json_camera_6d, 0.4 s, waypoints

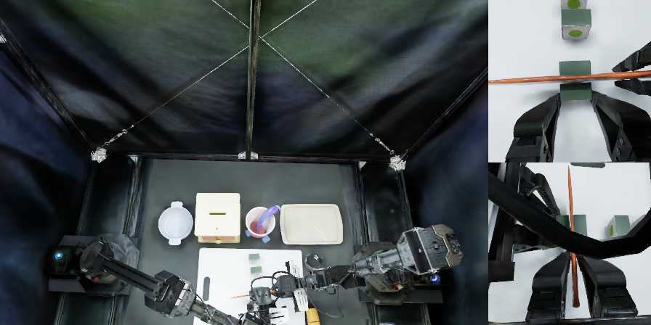R 98 420 1130, -73 39 55, -14 -89 44, 5. L 49 459 1147, -9 -18 98, 99 -14 7, 36. Camera 1254, 1 -43 -90
{"right": {"position": [0.098, 0.420, 1.130], "rotation": [-0.665, -0.241, -0.707, -0.145, -0.887, 0.438], "gripper": 0.005}, "left": {"position": [0.049, 0.459, 1.147], "rotation": [-0.122, -0.974, -0.189, 0.988, -0.137, 0.068], "gripper": 0.036}}

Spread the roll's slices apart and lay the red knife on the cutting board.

{"right": {"position": [0.100, 0.418, 1.133], "rotation": [-0.668, -0.236, -0.705, -0.145, -0.888, 0.435], "gripper": 0.000}, "left": {"position": [0.049, 0.459, 1.147], "rotation": [-0.122, -0.974, -0.191, 0.988, -0.137, 0.067], "gripper": 0.022}}
